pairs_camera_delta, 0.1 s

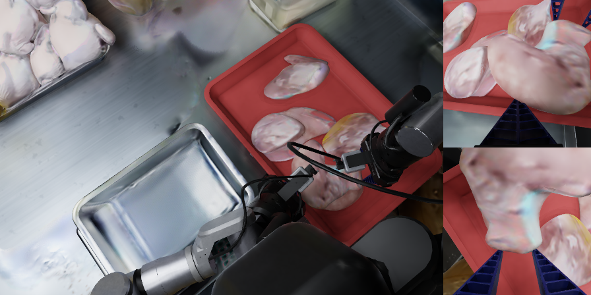R 342 58 961, -20 39 90, -22 -91 35, 45. L 179 88 965, 49 -34 80, 71 69 -14, 0. Camera 1026, 0 -33 -94

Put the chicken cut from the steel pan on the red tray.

R: position x=-5 y=+2 z=+3 rotation rx=+0.0 ry=-1.0 rz=+0.3 grip=-1 | L: position x=+11 y=+1 z=-4 rotation rx=+0.5 ry=+1.2 rz=+0.7
